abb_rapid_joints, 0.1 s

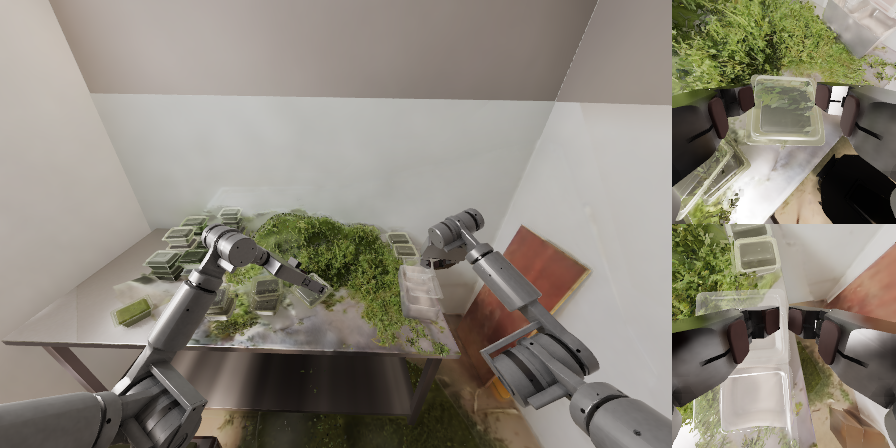R joints 157 -90 58 50 10 -82 -146, 850 -435 157, 55 -13 -82, -23 -97 0, 17. L joints -123 -103 118 -96 -13 90 5, 717 82 177, 47 -44 -76, -69 -72 -1, 85. Torso joints 352. Base. Camera 50 1 816, 87 -1 -49, 0 -100 2
T_ROB_R: MoveAbsJ [156.9,-90.4,58.4,49.8,9.7,-82.5,-145.8], vmax, fine, tool0;
T_ROB_R: g_MoveTo 17.5;
T_ROB_L: MoveAbsJ [-123.0,-103.0,118.4,-95.5,-12.6,90.2,5.5], vmax, fine, tool0;
T_ROB_L: g_MoveTo 85.0;
Set_torso [351.6];
Set_base [0.0,0.0,0.0];

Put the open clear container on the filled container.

T_ROB_R: g_MoveTo 17.0;
T_ROB_L: MoveAbsJ [-116.4,-110.7,128.1,-93.4,5.0,86.4,-9.6], vmax, fine, tool0;
T_ROB_L: g_MoveTo 66.1;
Set_base [-0.1,-0.1,0.0];
